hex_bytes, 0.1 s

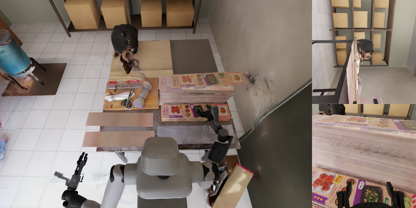R 333 1047 593, -28 28 92, 95 -1 30, 70. L -535 1179 290, 17 -4 98, -2 -100 -3, 34. Camera 1222, -1 86 52, 100 2 0

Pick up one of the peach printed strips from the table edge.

80080080080080080000084C78D8427D483D7F0843
